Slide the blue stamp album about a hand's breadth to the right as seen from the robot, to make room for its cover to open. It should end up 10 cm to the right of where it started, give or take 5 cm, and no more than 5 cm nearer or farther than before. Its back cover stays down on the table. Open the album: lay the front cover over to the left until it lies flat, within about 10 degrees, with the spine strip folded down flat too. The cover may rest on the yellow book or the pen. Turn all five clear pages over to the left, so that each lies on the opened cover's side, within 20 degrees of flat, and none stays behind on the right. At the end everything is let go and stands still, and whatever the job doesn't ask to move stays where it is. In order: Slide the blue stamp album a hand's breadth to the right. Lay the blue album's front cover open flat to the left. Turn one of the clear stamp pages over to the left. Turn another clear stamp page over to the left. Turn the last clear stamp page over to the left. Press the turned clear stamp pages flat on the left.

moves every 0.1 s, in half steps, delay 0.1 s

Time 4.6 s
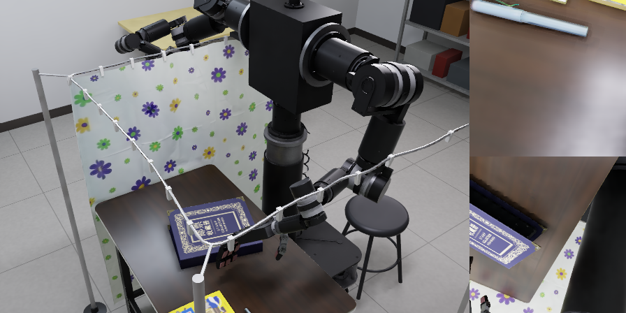C534 R439755768500600502597501475117e434700827 L531811553526578557579449534122e602748593

L539488513517510485500e474496476
L537488511515510485500e476496478
L533486508511510487500e478496480
L527486506509508489500e483496483
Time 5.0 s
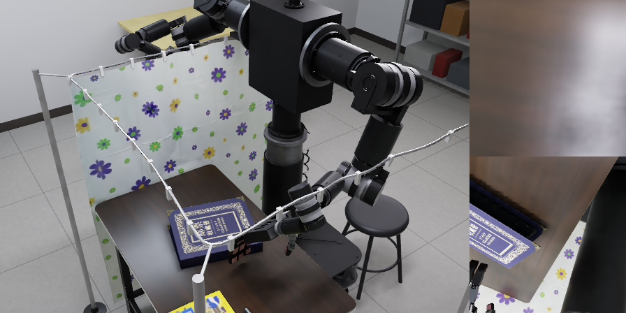C534 R439755768500600502597501475117e434700827 L539809556540567563574436520122e596747588

L522490504509504491500e487496487
L516492503506504496500e491498491
L508496501504502498500e496498494
Le498500498
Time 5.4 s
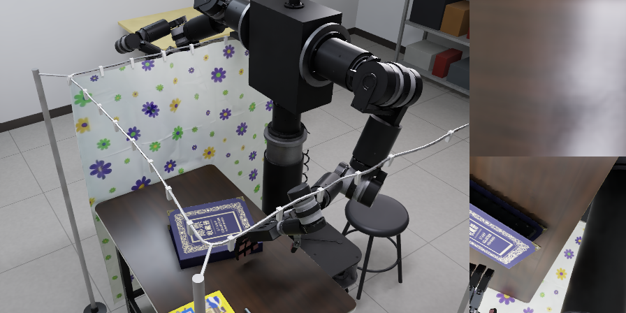C534 R439755768500600502597501475117e434700827 L543807557546561565571431514122e594747585

hold
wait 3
L494508498500510500495
L486516495500518500495
L481518493500520500500
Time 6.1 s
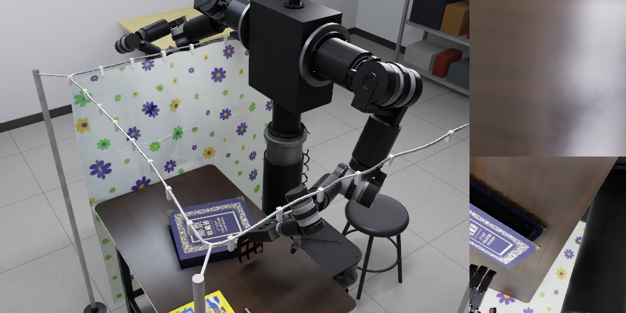C534 R439755768500600502597501475117e434700827 L543808557550560563572431510117e593747583

L486514497500516500500
L486514497500516500500
L484518495500518500500
L481518493500520500500
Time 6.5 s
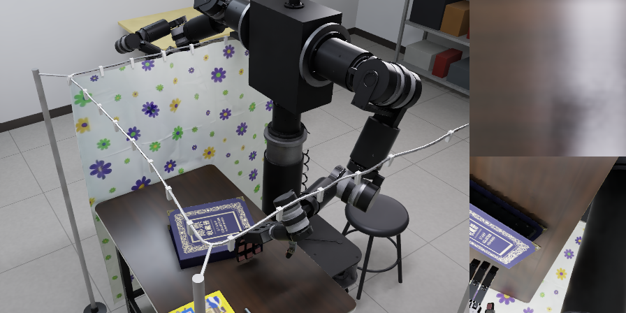C534 R439755768500600502597501475117e434700827 L539812556557560555572431500117e589745578

L486512497500516500500
L486514497500514498500
L482518497500518500500
L482518495500522500500
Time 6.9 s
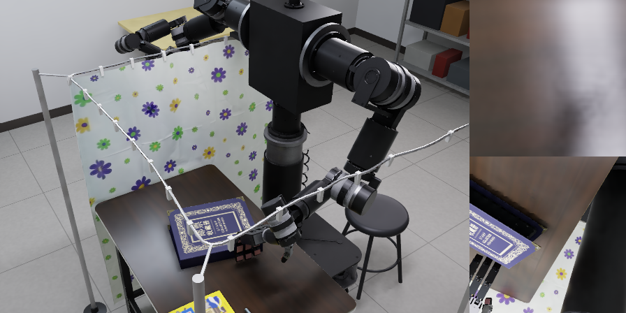C534 R439755768500600502597501475117e434700827 L536815555564560547572431490117e585744573

L490512497500512500500
L488508505500508500500
L485512513500512500500
L487508519500508500500
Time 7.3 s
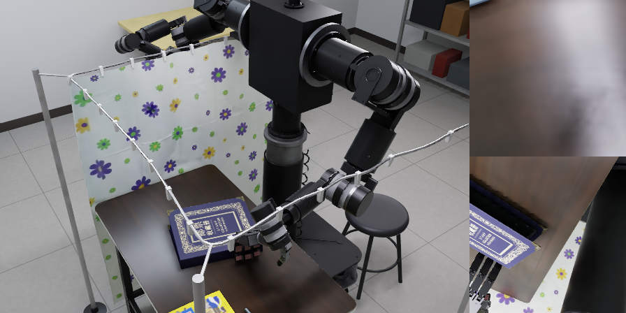C534 R439755768500600502597501475117e434700827 L533818556569560540570431483117e582742570

L492504525
L495502516
L499502516500496500500
L502502524
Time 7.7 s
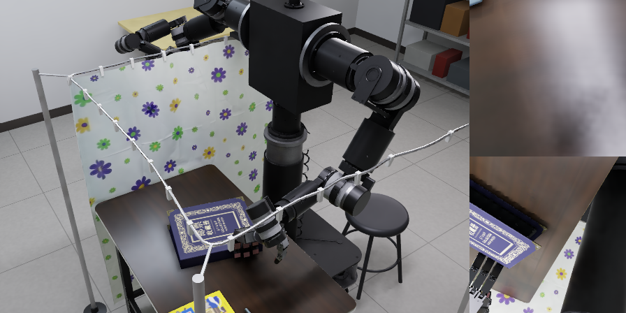C534 R439755768500600502597501475117e434700827 L531819559569560539570431482117e581742572

L502502520500498500500
L502500520500496500500
L504500526500492500500
L504500522
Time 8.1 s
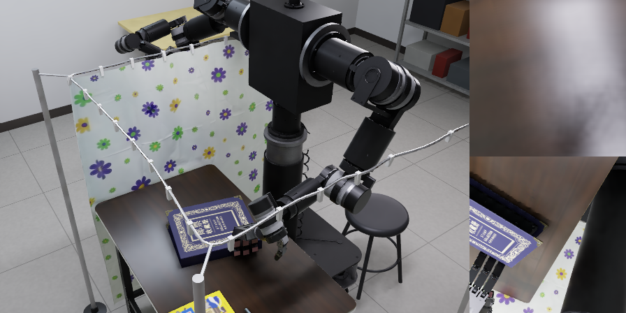C534 R439755768500600502597501475117e434700827 L532819564568560541571431485117e582743576

L504500522500496500500
L504500526500494500500
L504502522
L504502522500494500500
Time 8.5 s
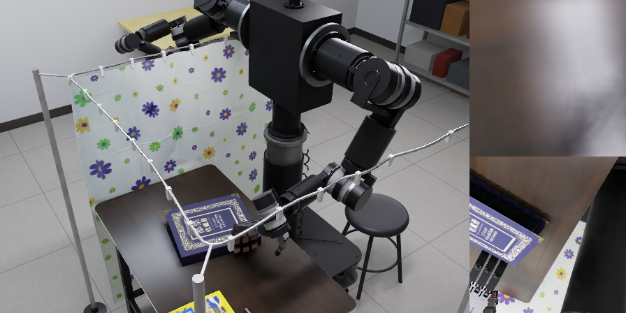C534 R439755768500600502597501475117e434700827 L533819569566560544571431487117e585745582

L504500526500492500500
L504500522
L504500522500496500500
L504500526500494500500
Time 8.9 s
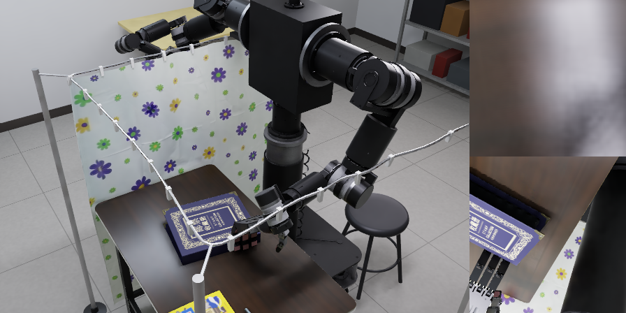C534 R439755768500600502597501475117e434700827 L533819573565561547572431491117e587745586

L504500522
L504500522502494500500
L504500526500492500500
L503500520
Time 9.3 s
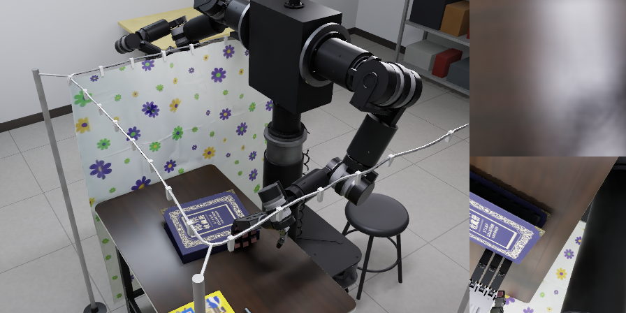C534 R439755768500600502597501475117e434700827 L534819578562560550572431494117e589746591

L504500522500496500500
L504500526500494500500
L504502522
L502500522502494500500
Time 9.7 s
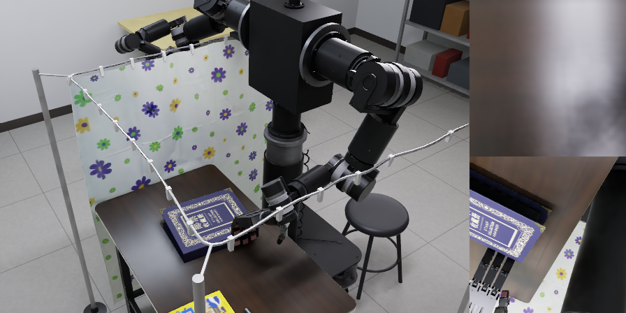C534 R439755768500600502597501475117e434700827 L535819582560561552572431497117e592746597

L502500526502492500500
L502500522
L502500522500496500500e519504513
L502500526500494500500e525504516
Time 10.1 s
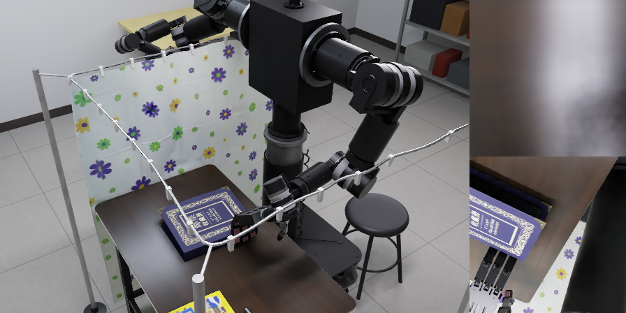C534 R439755768500600502597501475117e434700827 L535819587558560555572431499117e594746601

L503502520
L502500520500496500500
L500500526500494500500
L500500522
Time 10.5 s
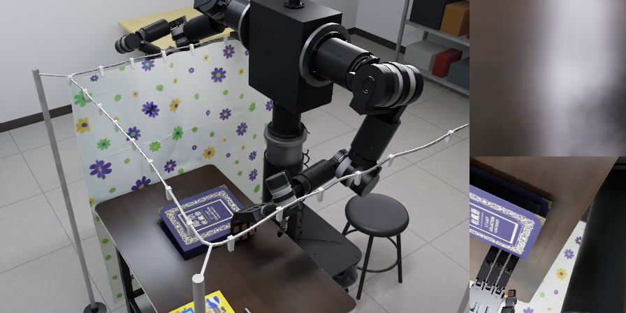C534 R439755768500600502597501475117e434700827 L535819592556560557572431502117e597746604

L502500522500496500500e521502510
L502500526500492500500e527502512
L503502520
L502500522500496500500
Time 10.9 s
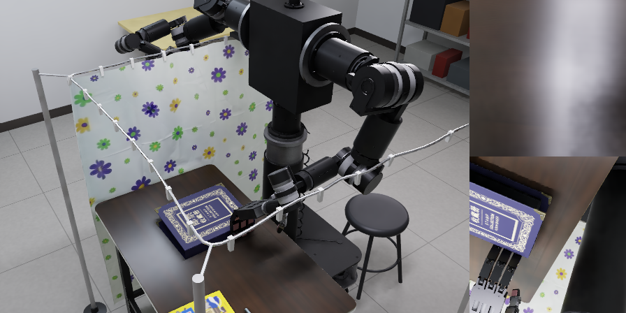C534 R439755768500600502597501475117e434700827 L535819596554560559572431505117e601746608

L500500526500494500500
L500500522
L502500522500496500500e522504504
L502500526500494500500e529504506
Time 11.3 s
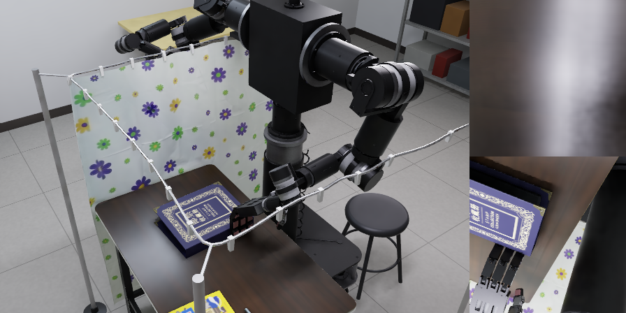C534 R439755768500600502597501475117e434700827 L535819601552560561572431508117e603745611

L503502520
L502500522500496500500
L500500526500492500500
L502500522e520502502
